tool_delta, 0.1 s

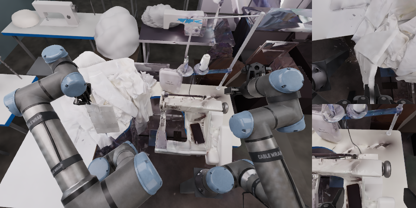R 401 609 441, 3 88 48, 100 -1 -4, 88. L -348 661 419, 0 100 0, 22 0 98, 9. Camera 1160, 0 85 52, 100 -1 0

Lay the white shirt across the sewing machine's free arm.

L412529560501501545491
